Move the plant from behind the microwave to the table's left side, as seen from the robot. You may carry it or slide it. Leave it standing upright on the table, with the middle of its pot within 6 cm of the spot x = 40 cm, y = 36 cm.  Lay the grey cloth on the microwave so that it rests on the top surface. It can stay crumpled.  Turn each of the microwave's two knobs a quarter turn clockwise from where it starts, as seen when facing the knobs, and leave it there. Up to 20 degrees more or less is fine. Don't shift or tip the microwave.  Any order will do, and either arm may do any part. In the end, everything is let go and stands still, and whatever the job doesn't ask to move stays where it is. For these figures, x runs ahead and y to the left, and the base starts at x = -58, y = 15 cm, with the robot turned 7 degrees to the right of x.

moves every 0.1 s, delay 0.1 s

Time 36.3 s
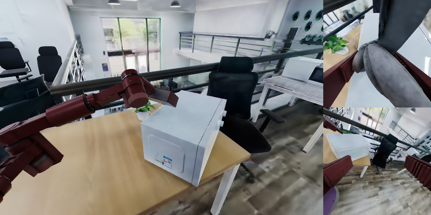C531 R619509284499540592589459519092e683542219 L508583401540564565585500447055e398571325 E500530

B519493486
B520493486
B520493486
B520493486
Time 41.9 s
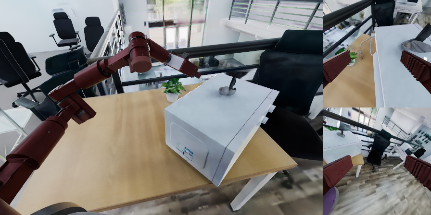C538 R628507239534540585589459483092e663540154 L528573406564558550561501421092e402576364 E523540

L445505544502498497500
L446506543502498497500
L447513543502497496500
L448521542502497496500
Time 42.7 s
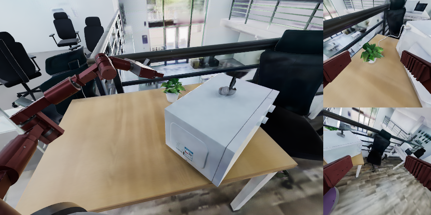C538 R628507239534540585589459483092e663540154 L489590438567547557565500424092e368592350 E523540

L488569510502498498500
L491571508501498498500
L496571509501499498500
L500570511502499498500
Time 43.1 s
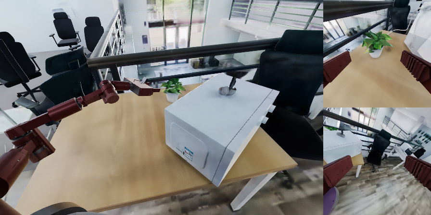C538 R628507239534540585589459483092e663540154 L484618443567542561567501426092e363603342 E523540

L509561514502499498500
L516554518501499498500
L517536515
L514523511501499499500
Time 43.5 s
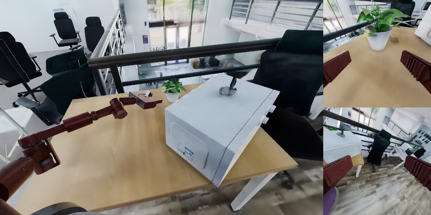C538 R628507239534540585589459483092e663540154 L487642450567539563568500427092e369613339 E523540

L508510505
L503504500
hold
hold
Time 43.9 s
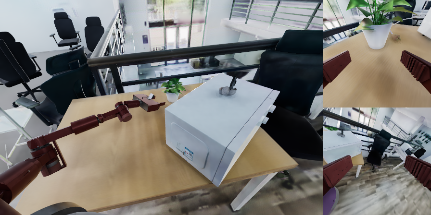C538 R628507239534540585589459483092e663540154 L491646451567538563568501427092e375617339 E523540

hold
L506504506
L512508512
L522514521499501500500
L530519527
L531517530
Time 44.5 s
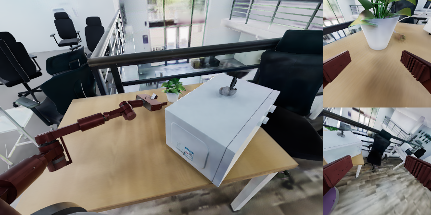C538 R628507239534540585589459483092e663540154 L496652458567539563568500427092e382614344 E523540

L531515528
L524507523
L518501517
L514500513
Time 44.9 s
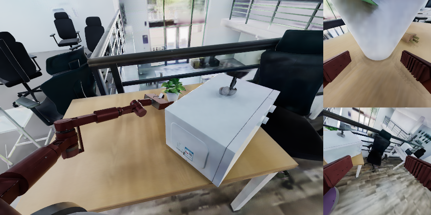C538 R628507239534540585589459483092e663540154 L508658468568539563568499427092e397606354 E523540

L512500512e520467518
L511499511e521469515
L509497511
L505498506500501499460
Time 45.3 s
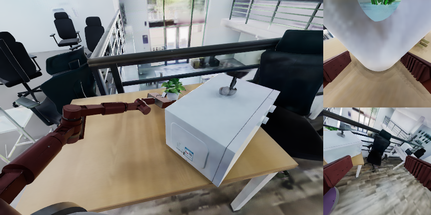C538 R628507239534540585589459483092e663540154 L512659472567539563569499427092e405595360 E523540

L502497503501501501460e502503499
L500498501501500501460e497511496
L499501500501500500460
L500500500500500499460
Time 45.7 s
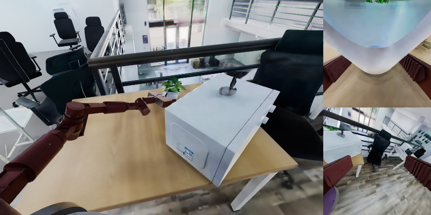C538 R628507239534540585589459483092e663540154 L513659474568539563568500427084e408593361 E523540

hold
hold
hold
hold
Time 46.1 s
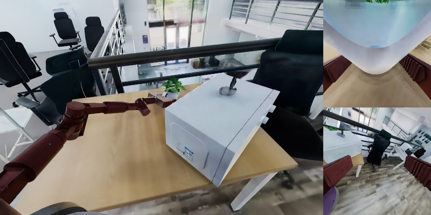C538 R628507239534540585589459483092e663540154 L513659473568539563568499427084e408593361 E523540

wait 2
L499488500
L498476499
L480473492
L460477485
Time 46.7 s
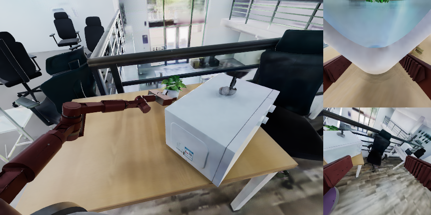C538 R628507238535540585589459483092e663540154 L513652472569538562567500426084e402594359 E523540

L442490479
L436497476
L435500472500497501490
L436501469500495501490e444528455
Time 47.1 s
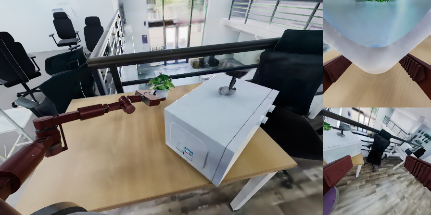C538 R628507239534540585589459483092e663540154 L490647463568538563568500427083e377603349 E523540

L437503465500494500490
L439504464500494500490
L439503464500493501490
L440504463500493501490
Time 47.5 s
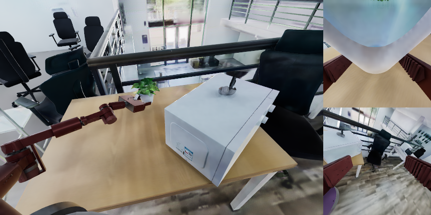C538 R628507239534540585589459483092e663540154 L465647449562538569574499433083e356613329 E523540

L440504463500494501490
L439504463499494501490
L440504463499494500490
L440503463500494500490
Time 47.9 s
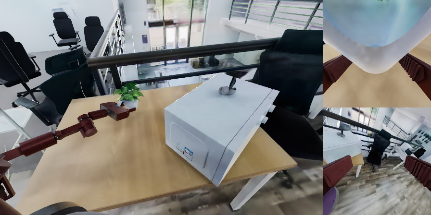C538 R628507239534540585589459483092e663540154 L440646435555538574580500440083e340614306 E523540

L440504463500494501490
L441504463499493501490
L441505462499493500490
L440505461499494500490
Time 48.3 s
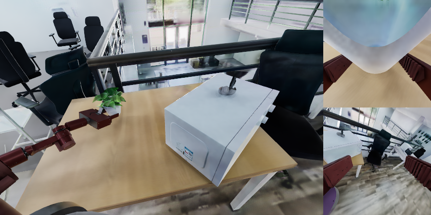C538 R628507239534540585589459483092e663540154 L414646420548538579586500448083e329609283 E523540

L440505462499494501490
L441505462499493501490
L440504462499493500490
L440503462499494500490
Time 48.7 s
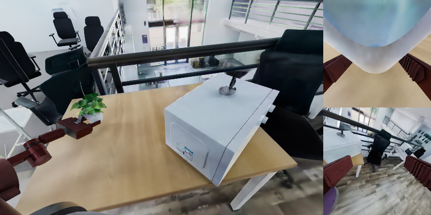C538 R628507239534540585589459483092e663540154 L390646405540538583590500457083e325600259 E523540

L441503463499494500490
L442503463500493500490
L454515471500494500490
L466527478499496500490
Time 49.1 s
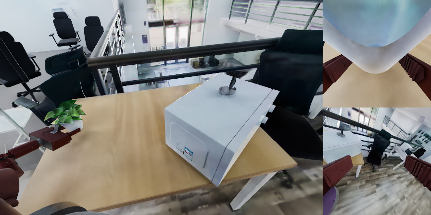C538 R628507239534540585589459483092e663540155 L366648391533538587594500465083e325589240 E523540

L484526489
L496523497
L501511501
L501502501
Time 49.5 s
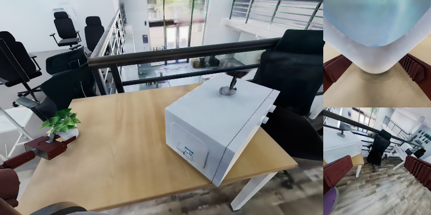C538 R628507239534540585589459483092e663540154 L360658386530539587595499467083e327591236 E523540

hold
hold
L500500500500500500514
L500500500500500500510
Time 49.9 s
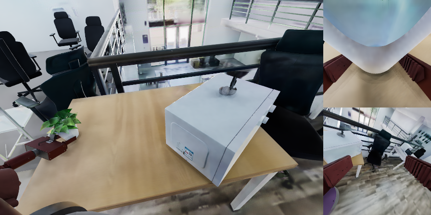C538 R628507239534540585589459483092e663540154 L360658386530539587595499467084e327592236 E523540

L500500500500500500507
hold
hold
hold
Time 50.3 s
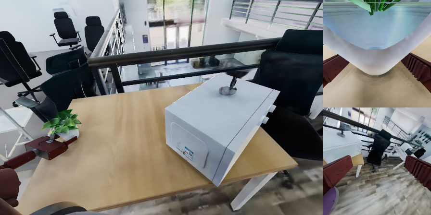C538 R628507239534540585589459483092e663540154 L360658386530539587595499467094e327591236 E523540

L498499491
L495498483
L491498476
L490496472
L489489467
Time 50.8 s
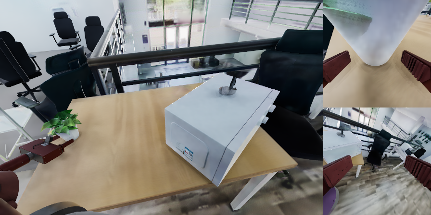C538 R628507239534540585589459483092e663540154 L358656380531538587594500467094e328586231 E523540

L487482463
L488477466
L489475470
L492480478
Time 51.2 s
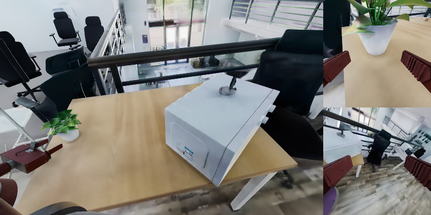C538 R628507239534540585589459483092e663540154 L353647366531538587594500467094e330572221 E523540

L494486485
L497493493e505495492
L499499497e504503495
hold
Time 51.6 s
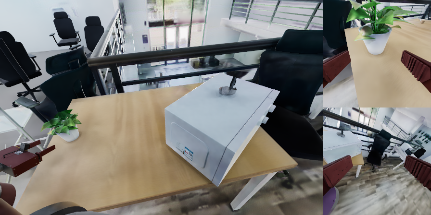C538 R628507239534540585589459483092e663540154 L352642361531538587594499467094e332564217 E523540

hold
hold
R502499500e501502500
R508497499501499502500e502509500
R516496498502497504500e505519500
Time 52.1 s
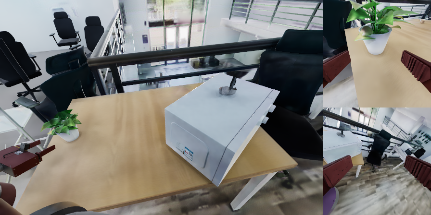C538 R629507239534540585590459484092e663541154 L352642361531538587594499467094e332565216 E523540

R525494497504496506500e506529500
R534494496505495508500e507537502
R544496496507494510500e508544505
R553500497508493511500e508551509
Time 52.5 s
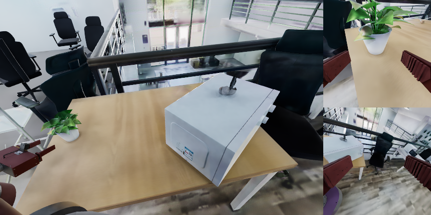C538 R640505237525538589594468488092e665554155 L352642361531538587594499467094e332565216 E523540

R561507500509492511500e506556514
R569517505509492512500e504560519
R573528511510491513500e503562527
R574539520510490513500e500564534
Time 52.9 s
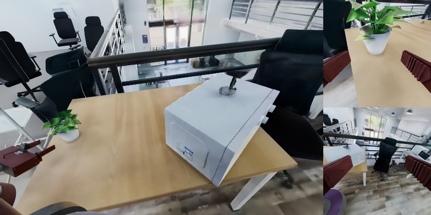C538 R667509238509528596599484496092e667577162 L352642361531538587594499467094e332565216 E523540

R573553532510490513500e496563541
R567565546510490512500e492561548
R556576561509488512500e487557554
R541583575507487511500e484551559
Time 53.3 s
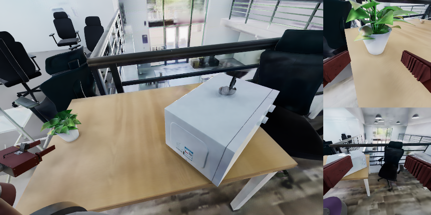C538 R697532254490514599600500510092e665602180 L352642361531538587594499467094e332565216 E523540

R523587588506487509500e480545563
R504588600506486507500e475539565
R483585607505485506500e472532566
R463579609503485504500e470525565
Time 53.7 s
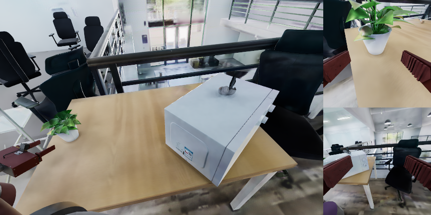C538 R704569291470503595595509529092e656620205 L351642361531538587594499467094e332565216 E523540

R446571607503484502500e468518562
R433562602503484501500e468512559
R425553592502485499500e468508554
R421543580502486498500e469503547
